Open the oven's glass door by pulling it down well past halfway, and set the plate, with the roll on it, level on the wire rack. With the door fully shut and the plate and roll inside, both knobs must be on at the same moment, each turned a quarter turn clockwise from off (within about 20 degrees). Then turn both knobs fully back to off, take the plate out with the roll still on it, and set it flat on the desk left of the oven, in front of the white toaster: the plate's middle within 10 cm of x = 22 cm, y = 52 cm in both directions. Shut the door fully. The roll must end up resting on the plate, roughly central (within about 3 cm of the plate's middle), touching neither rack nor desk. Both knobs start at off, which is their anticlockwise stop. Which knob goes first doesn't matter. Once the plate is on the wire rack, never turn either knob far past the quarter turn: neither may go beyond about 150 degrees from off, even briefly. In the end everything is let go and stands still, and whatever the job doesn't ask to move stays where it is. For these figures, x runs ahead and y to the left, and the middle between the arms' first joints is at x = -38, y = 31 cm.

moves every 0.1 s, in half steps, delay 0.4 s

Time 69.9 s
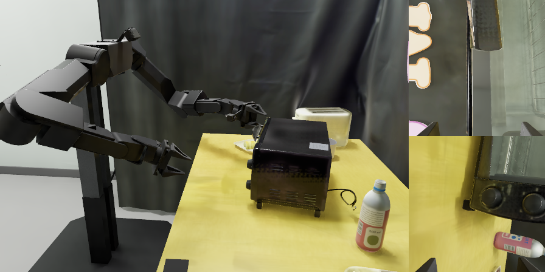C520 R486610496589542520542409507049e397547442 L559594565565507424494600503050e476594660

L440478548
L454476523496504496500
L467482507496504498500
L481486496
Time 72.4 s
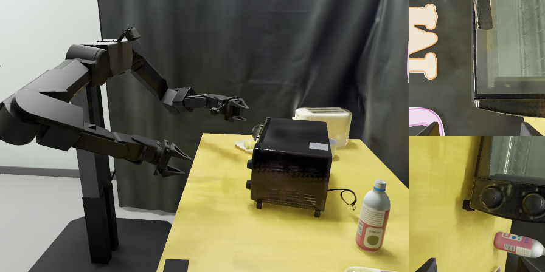C520 R486610496589542520542409507049e397547442 L544592581564506423494600503050e464595678

hold
hold
hold
hold
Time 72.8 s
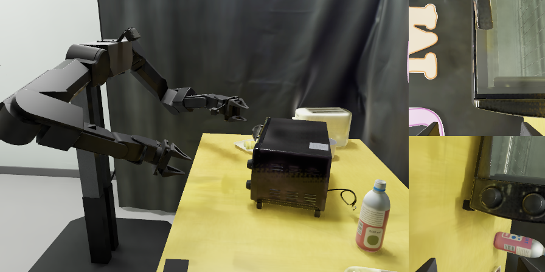C520 R486610496589542520542409507049e397547442 L544592581564506423494600503050e464595678

done
